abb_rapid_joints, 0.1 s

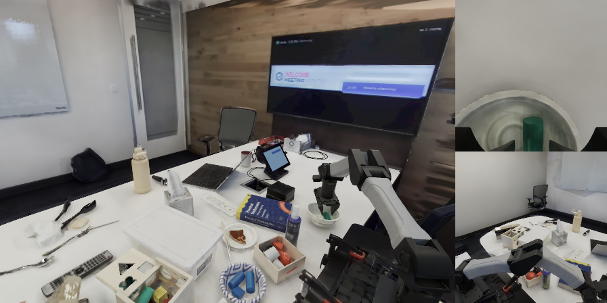R joints -53 163 127 -33 9 -1, 314 -459 47, 10 -39 -91, -81 -56 16, 43. Camera 92 542 669, 62 -71 -34, -75 -66 3
MoveAbsJ [-52.7,162.5,127.1,-32.6,9.3,-1.1], vmax, fine, tool0;
g_MoveTo 43.1;

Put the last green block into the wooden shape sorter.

MoveAbsJ [-52.6,164.2,127.3,-31.5,9.9,-1.2], vmax, fine, tool0;
g_MoveTo 43.3;
